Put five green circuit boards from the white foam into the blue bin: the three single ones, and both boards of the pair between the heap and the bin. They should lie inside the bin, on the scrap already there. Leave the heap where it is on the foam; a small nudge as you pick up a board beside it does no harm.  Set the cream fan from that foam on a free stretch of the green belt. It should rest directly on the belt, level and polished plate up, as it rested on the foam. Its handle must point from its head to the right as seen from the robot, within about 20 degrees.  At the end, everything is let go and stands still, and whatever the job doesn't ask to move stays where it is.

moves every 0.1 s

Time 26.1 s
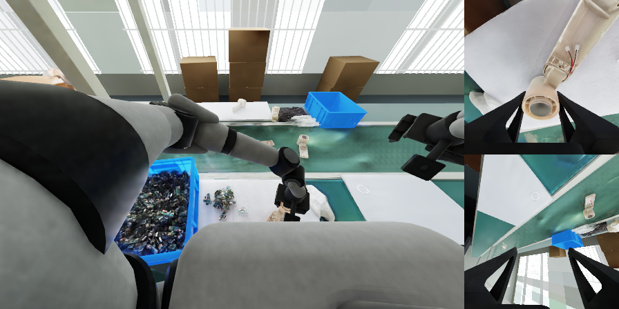C546 R624565318542581541430500572089e615561222 L551631305499600500407499538052e471538309

L500499500500500500494
L500498500500500500494
L500498500500500500504
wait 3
L499488502500496500500
L497476503500492500500
L494470507501486500500
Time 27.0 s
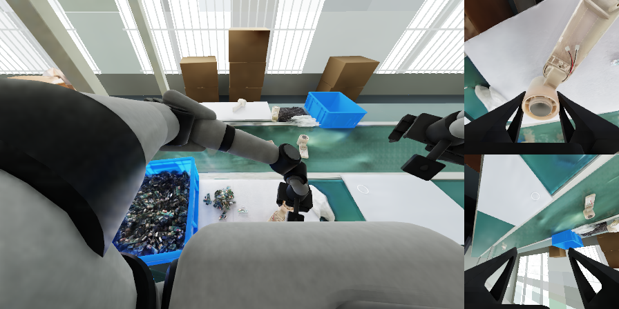C546 R624565318542581541430500572089e615561222 L551625305501600500405501531052e469536309

L490473511501481501500
L486480513500480502500
L485484515500480501500
L483490517500480501500
L481494518500480501500
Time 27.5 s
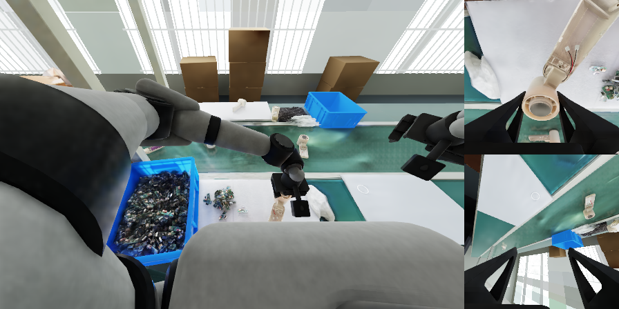C546 R624565318542581541430500572089e615561222 L546618312501600500400501496052e461531307

L480498519500480501500
L480499520500480501500
L481500520500480501500
L481500519500481500500
L481501518499481500500
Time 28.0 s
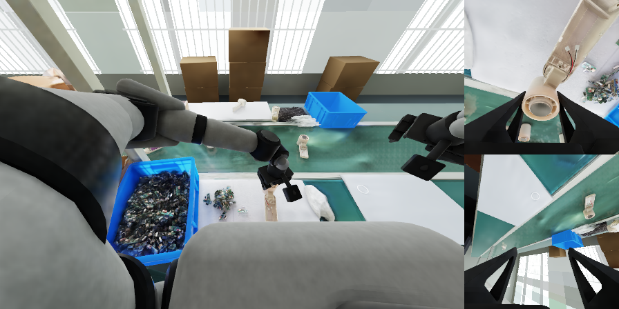C546 R624565318542581541430500572089e615561222 L536618323499600501407499463052e455531306

L481501520499480499500
L482500521500480499500
L481501521500480500500
L481501521500479500500
L480502522500479500500
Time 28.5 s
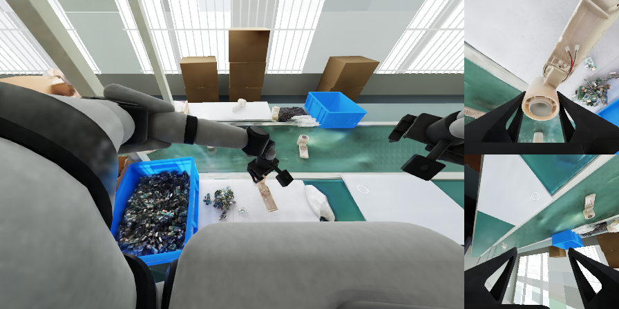C546 R624565318542581541430500572089e615561222 L528619332499600500425499434052e451533304

L480502521500480500500
L480502522500480500500
L480502522500480500500
L480502522500479500500
L480502521500479500500
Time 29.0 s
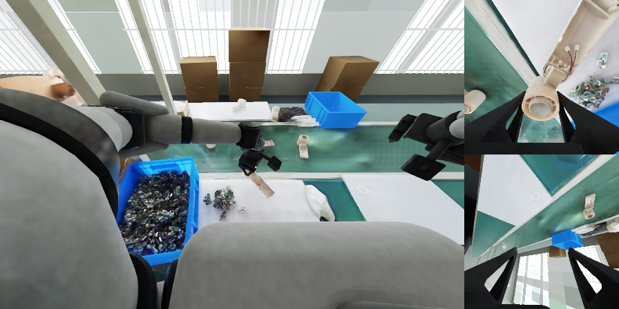C546 R624565318542581541430500572089e615561222 L519620343499600500453499412052e449536304

L480502520500480500500
L479502520500480500500
L479502521500480500500
L479502521500479500500
L480502521500480500500
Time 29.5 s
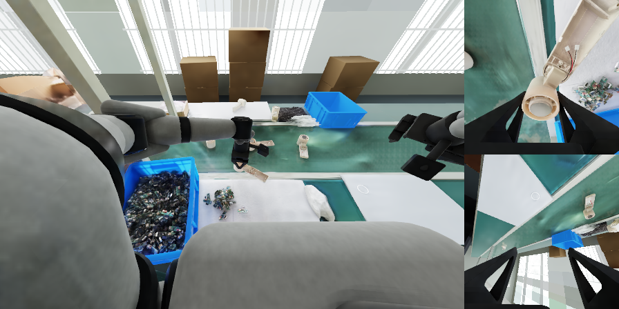C546 R624565318542581541430500572089e615561222 L510621354499600500486500401052e448539304

L482503520500480500500
L483502519500480500500
L485502518500481499500
L484502519500481499500
L483503519500480500500
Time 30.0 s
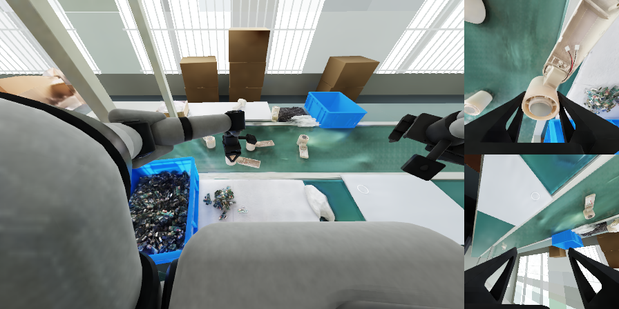C546 R624565319542581541430500572089e615561222 L500622365500600500522500402052e450544305

L484503518500480500500
L488505516500482500500
L489508515499482500500
L491516511499489500500
L494519508500497500500
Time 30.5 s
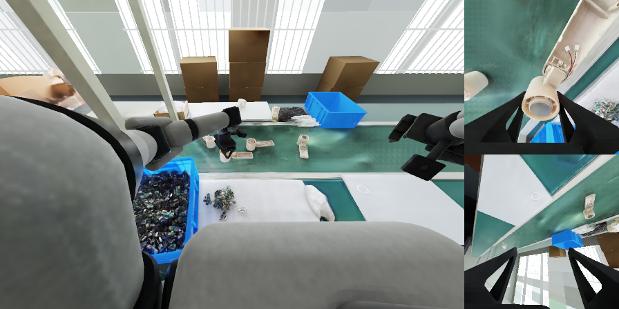C546 R624565319542581541430500572089e615561222 L493627373500600499547499412052e454549307

L495519506
L496514507
L497510506
L499507505
L499505505
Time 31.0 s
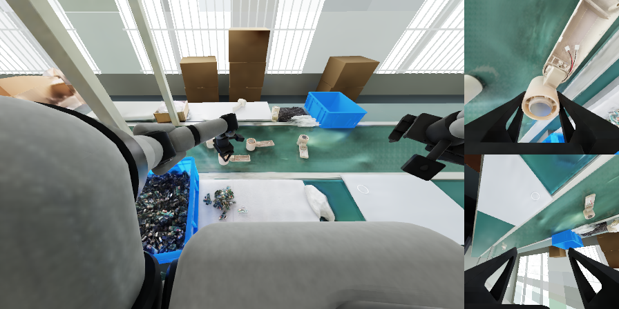C546 R624565319542581541430500572089e615561222 L491633375500600499547499412052e456553307

L500504504
L500505502
L500505501
L500504502
L500504502
